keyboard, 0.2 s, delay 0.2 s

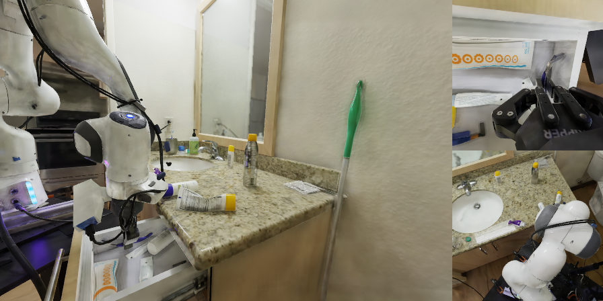R -253 325 453, -17 96 22, -58 -28 76, 13. Camera 229, 1 15 99, 100 -4 0

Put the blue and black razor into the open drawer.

> z11
